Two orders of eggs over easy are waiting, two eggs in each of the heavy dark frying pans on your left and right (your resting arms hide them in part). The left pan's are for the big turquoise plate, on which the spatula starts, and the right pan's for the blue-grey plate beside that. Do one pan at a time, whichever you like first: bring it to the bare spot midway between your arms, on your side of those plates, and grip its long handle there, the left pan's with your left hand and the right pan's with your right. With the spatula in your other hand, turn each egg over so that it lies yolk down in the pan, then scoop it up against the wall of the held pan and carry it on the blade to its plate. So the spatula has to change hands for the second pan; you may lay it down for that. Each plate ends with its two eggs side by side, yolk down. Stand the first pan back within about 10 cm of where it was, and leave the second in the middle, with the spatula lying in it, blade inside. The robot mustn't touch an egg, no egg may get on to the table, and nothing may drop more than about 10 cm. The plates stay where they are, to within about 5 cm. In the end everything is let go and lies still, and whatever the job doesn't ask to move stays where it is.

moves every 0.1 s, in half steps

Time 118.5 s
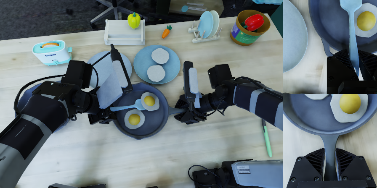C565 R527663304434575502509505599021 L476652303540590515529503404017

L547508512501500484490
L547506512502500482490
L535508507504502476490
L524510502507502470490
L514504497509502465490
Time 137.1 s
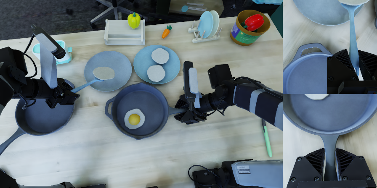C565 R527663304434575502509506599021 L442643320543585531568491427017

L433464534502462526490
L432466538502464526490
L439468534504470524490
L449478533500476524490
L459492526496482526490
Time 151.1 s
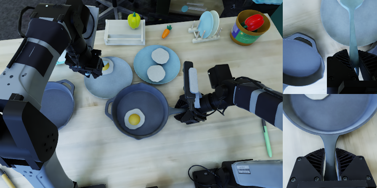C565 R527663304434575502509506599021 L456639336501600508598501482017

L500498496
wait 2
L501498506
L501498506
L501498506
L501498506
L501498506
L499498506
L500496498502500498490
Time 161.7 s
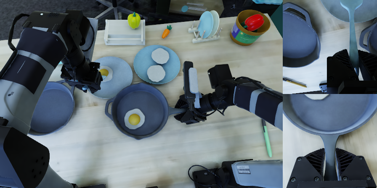C565 R527663304434575502509506599021 L456636320499600499599500483017

L496504504
L496502504
L498502504
hold
hold
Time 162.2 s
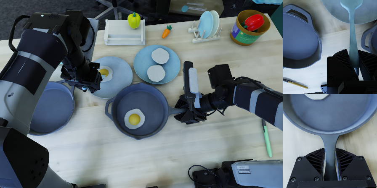C565 R527663304434575502509506599021 L455637320498600500598502483017

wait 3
L503486508496500500490
L504470516492502497490
L508474539494502497490
L508494545492500497490
L506522521486500499490
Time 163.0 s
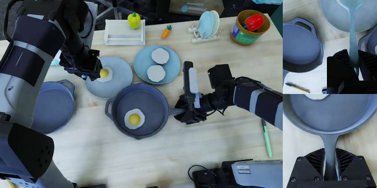C565 R527663304434575502509506599021 L456630329499600507598502482017

L505530513484500499490
L505524514486500499490
L506518523490500499490
L506520523490498497490
L503522510488498499490
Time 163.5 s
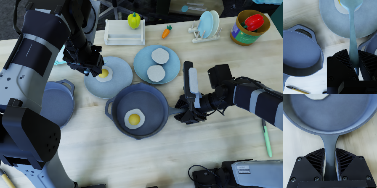C565 R527663304434575502509506599021 L457632334499600506598502481017

L502526498486498499490
L501528488484498499490
L499526486484498499490
L500530482482498498490
L500534478482498498490
L498536476482498500490
L498534478482498498490
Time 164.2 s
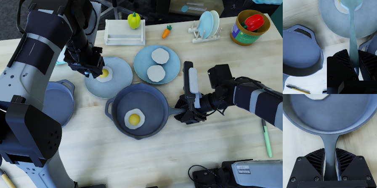C565 R527663304434575502509506599021 L457634333498600504598502481017

L499526484486498499490
L501520488488498499490
L501520488488498499490
L501520490488498499490
L501520490488498499490
L501520490488498499490
L501518490488498499490
L503512492492498497490
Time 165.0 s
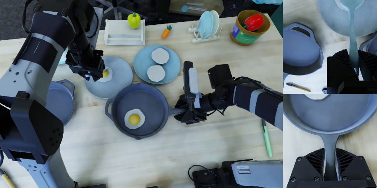C565 R527663304434575502509506599021 L457637331498600498598502481017

L502502496
L502494500
L504494500
L504494500
L504494502
L502494502
L502496502
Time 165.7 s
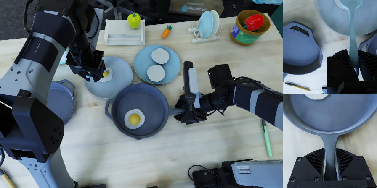C565 R527663304434575502509506599021 L457637331498600497598501481017

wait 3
L499500494500502502490
L497500486
L496500478
L493500471
L493496467
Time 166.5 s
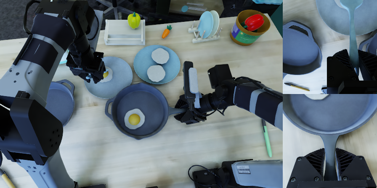C565 R527663304434575502509506599021 L457638329499600497598501481017

L492494461
L494494461500504504490
L493494463
L491492465
L489492465500502502490
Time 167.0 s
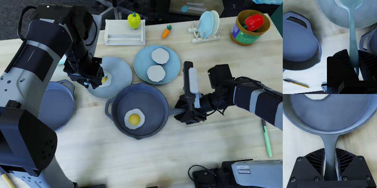C565 R527663304434575502509506599021 L456637324499600496598501481017

L491492467
L493492469
L494492473
L492492473
L492492473
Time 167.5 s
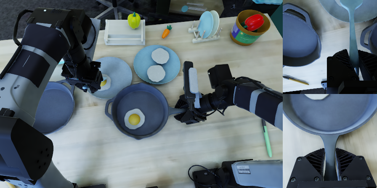C565 R527663304434575502509506599021 L455637320498600495598501481017

L494492475502502502490
L496494482
L495494487
L495496487
L495494487
L495494487
L495494487
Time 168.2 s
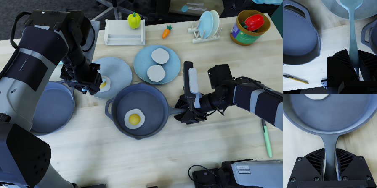C565 R527663304434575502509506599021 L455636318498600495598501481017

L495494491
L496498498
hold
hold
hold
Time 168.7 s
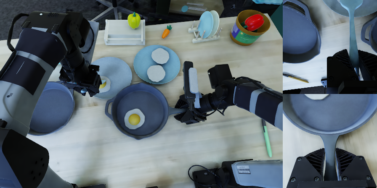C565 R527663304434575502509506599021 L455636316498600495598501481017

L500500504
hold
L500500504
L498500504
hold
L496500496
L497498488
L496498484
L494496481
L496498484
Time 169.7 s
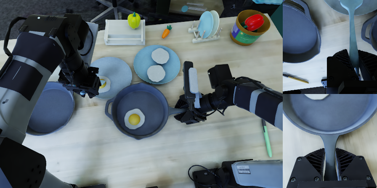C565 R527663304434575502509506599021 L455635314499600496598501481017

L496498482
L496498482
L494498483
L495500487
L497500492
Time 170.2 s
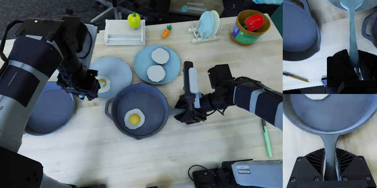C565 R527663304434575502509506599021 L454635312499600497598501480017

L497500494
L497500494
L496500496
L498500496
L498500496
L498500496
L498500496
L498500496
L498500496
L498500496
L498500496
L496488504498504500490
L495476512496508500490
L499478530498508498490
L502488548502506498490
L504510543
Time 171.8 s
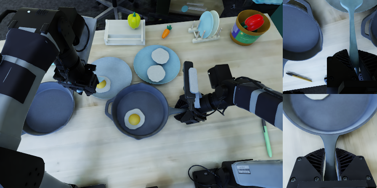C565 R527663304434575502509506599021 L454631315499600498597501477017

L504522539
L504520539
L506514545502502498490
L505512537
L504514524
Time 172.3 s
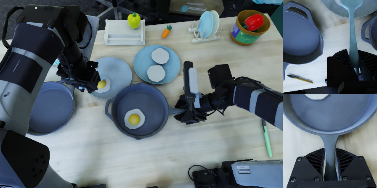C565 R527663304434575502509506599021 L455632318498600497597501476017

L502518518
L501520516500500498490
L501524512
L501526508
L499524508
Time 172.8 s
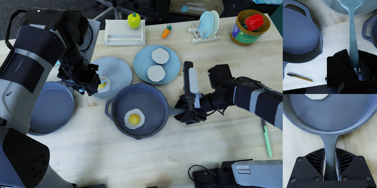C565 R527663304434575502509506599021 L454635316498600493597500476017

L501516516
L502508520506500497490
L502506520506500497490
L502506520
L502506520506500499490
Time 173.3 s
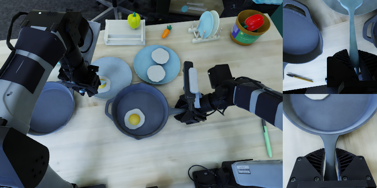C565 R527663304434575502509506599021 L454635316498600494597501476017

L502506518
L503506514
L501506510
L502506504
L502506502
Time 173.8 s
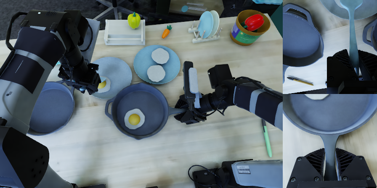C565 R527663304434575502509506599021 L454636318498600497597501476017

L502506500
L502506498
L502506498
L502504498
L502504498
L502504498
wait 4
L499502490
